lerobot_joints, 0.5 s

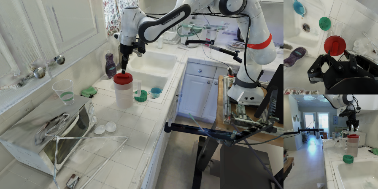R joints 4 34 20 -83 -14 126 7, 714 250 274, 16 6 -99, -32 95 1, 62. Camera 321 1041 780, 26 -74 -62, -94 -33 0
{"j1.pos": 3.7, "j2.pos": 34.2, "j3.pos": 19.8, "j4.pos": -83.3, "j5.pos": -13.5, "j6.pos": 126.5, "j7.pos": 6.9, "grip.pos": 70}

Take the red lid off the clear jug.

{"j1.pos": 4.9, "j2.pos": 35.8, "j3.pos": 18.2, "j4.pos": -83.7, "j5.pos": -14.0, "j6.pos": 128.7, "j7.pos": 8.7, "grip.pos": 70}
